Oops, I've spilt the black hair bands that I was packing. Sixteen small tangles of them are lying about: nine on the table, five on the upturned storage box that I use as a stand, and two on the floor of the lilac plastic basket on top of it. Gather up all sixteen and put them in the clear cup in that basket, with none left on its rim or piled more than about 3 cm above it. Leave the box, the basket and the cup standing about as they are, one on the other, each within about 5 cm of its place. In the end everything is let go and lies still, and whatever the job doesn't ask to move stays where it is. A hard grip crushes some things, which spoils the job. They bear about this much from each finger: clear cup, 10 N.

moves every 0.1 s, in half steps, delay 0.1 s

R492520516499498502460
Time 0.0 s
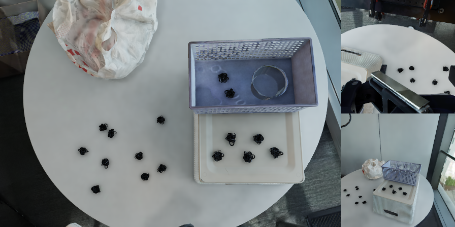C578 R468639212517598496404516479089e502568104

R484538535499494502460
R470570562501490504460
R458596583498486506465
R447620602495484507475
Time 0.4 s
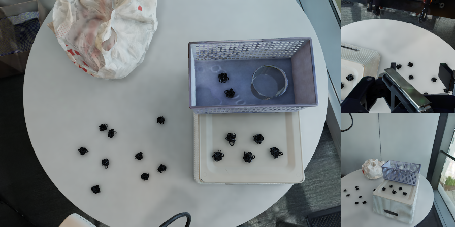C578 R465646218515599499404515477055e501565110

R443634616494482506485
R441642628494478506494
R441646634495476507500
R439644640495476507500
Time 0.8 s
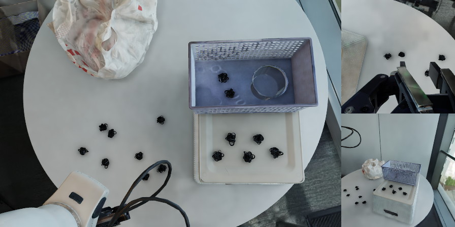C578 R457666233511599500406511468040e497561130

R435642643495476509500
R434640646495476509500
R431640650495476509500
R431640650495476509500
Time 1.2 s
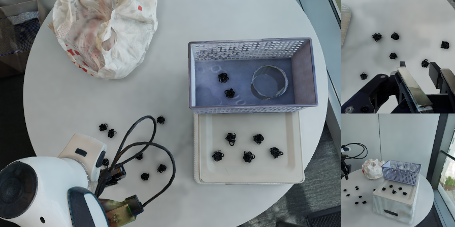C578 R449686251507600501410507458040e493563157

R432640648497476509500
R435636643497478509500
R440632636497480509500
R450618620497484508500
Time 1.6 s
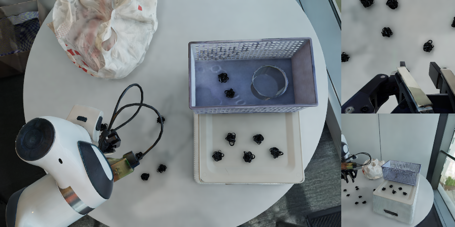C578 R440705268502600500414502448040e490573182

R456606608500486506500
R469582578501490503500
R479562554502494501500
R486536535
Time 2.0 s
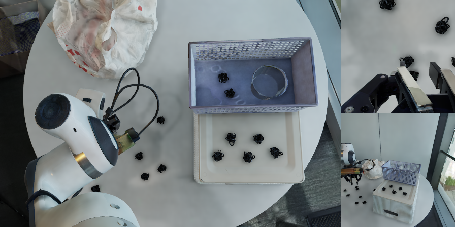C578 R436719278499600498416498445040e488583196

R489516526
R493504521503496497500
R495500520503496497500
R497500514
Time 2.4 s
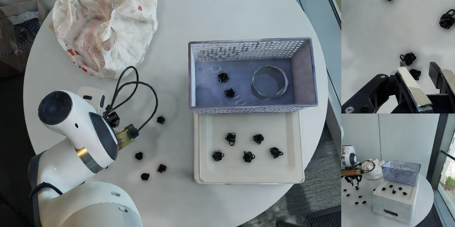C578 R435720280499600499417499444040e487586199

R499504508
R503504503
R504504499
R503502497
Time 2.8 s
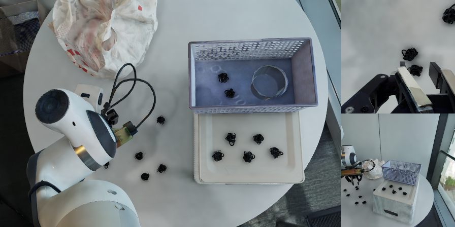C578 R434721282500600500417500444040e486587199

R503498497
R501498496
R501496498
R501496498
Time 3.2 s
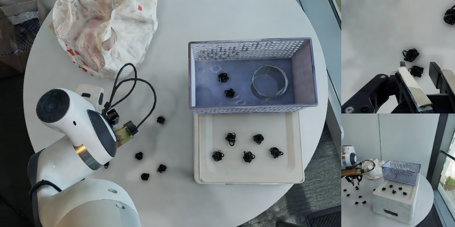C578 R435721282500600500417500444040e486587200

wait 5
R501510498
R503524499
R506540500
R508556503
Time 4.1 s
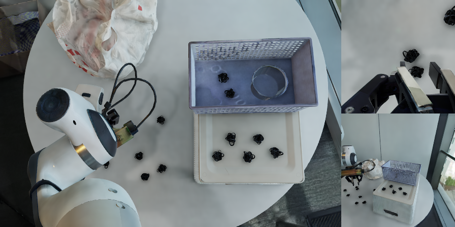C578 R435722281501600499417500444040e486588200

R506558506
R503556510
R499544510
R497534508506500502500
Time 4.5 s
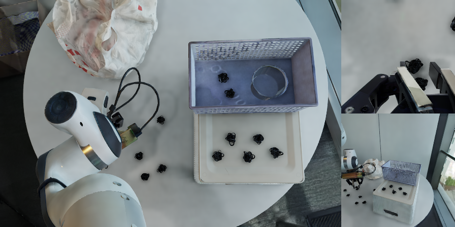C578 R437729280501600497418499443040e486590202

R497522509506500502500
R497514509506502502500
R497510509506502502500
R497508509506502502500
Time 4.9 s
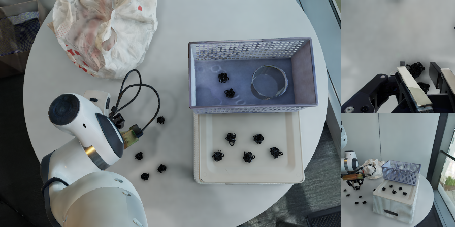C578 R437731280501600497418499443040e485592203

R497508509506502502500
R497508509506502502500
R498508506
R499508502
R500504500
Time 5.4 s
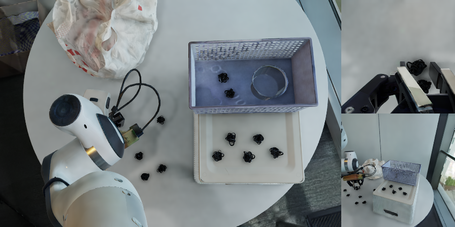C578 R436731281500600499418500443040e485592204

hold
hold
hold
hold
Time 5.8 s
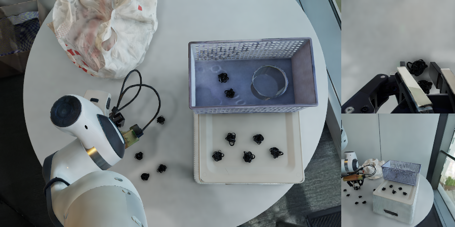C578 R436732281500600500417500444040e485592204

hold
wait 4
R501498496500500500460
R501498496500500500460
R501498498500500500463
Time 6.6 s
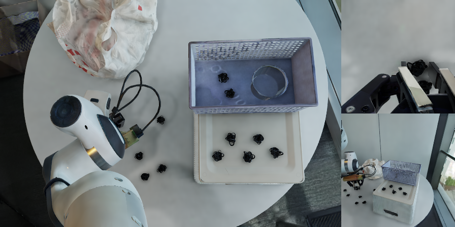C578 R436732281500600500417500444027e485592204

R501496498500500500473
R501496498500500500483
R501496498500500500484
R501496498500500500484
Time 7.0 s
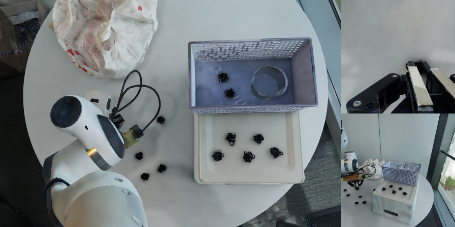C578 R436732281500600500417500444016e485592204

R501498498500500500484
hold
hold
hold
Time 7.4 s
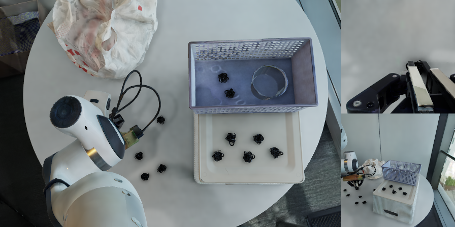C578 R436732281500600500417500444016e485591203

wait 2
R499484502
R499468502
R513436505
R527410503
R548384502
R563366501494500500490
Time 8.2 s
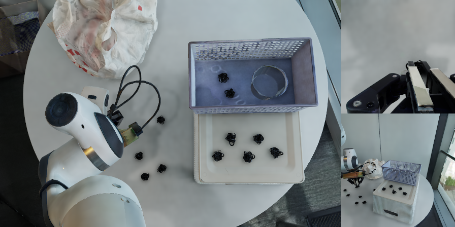C578 R438722284501600503417502444016e487587199

R580352502493498502490
R589346501492496504490
R597344502492496504490
R601344503492496504490
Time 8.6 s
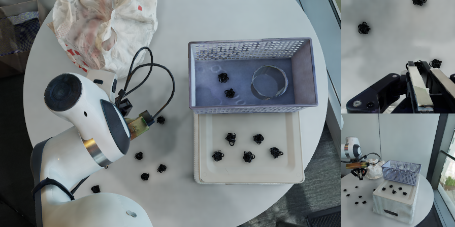C578 R452699288502600503416503445016e493577190

R602348504492496504490
R603350508492494504490
R605356515494494506490
R609360521494494506490
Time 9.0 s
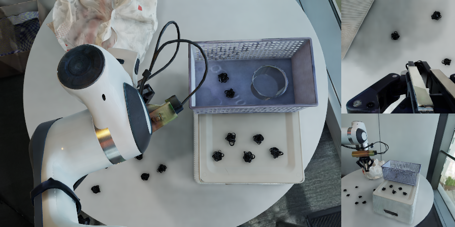C578 R469676290503600503416504445016e498570180

R620374527493494508490
R625388531493494508490
R634414534493494508490
R641434539493494508490
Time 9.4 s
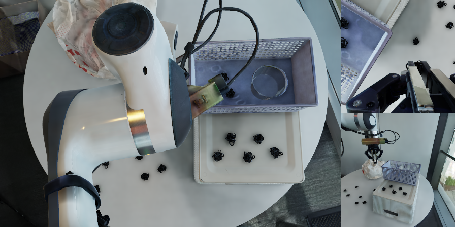C578 R490658294504600503416505446016e502567175

R647466541493494508490
R650490544492494510490
R648520550494494511490
R647542553494494511490
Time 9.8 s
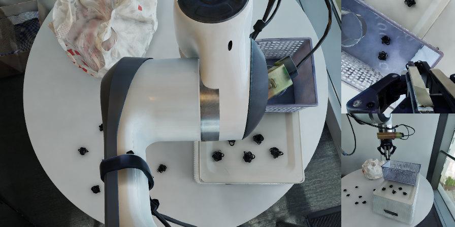C578 R516653297505600502416505446016e507568177

R638560554494494511490
R631570556496492511490
R615580559496492511490
R603588563499492510490
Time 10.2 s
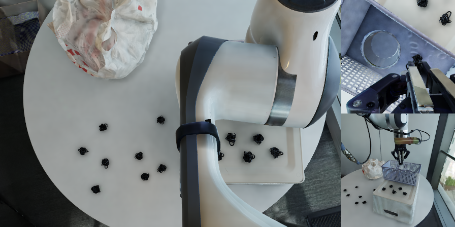C578 R538661300504600499416503446016e513573184

R576594561501494509490
R556598558501494509490
R530588548501494509490
R511576540502494507490
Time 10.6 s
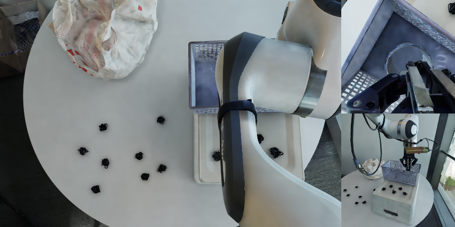C578 R549674304503600498416502446016e518579191

R503556533502494507490
R500542525502494507490
R498526518502494505514
R495518515502494505510
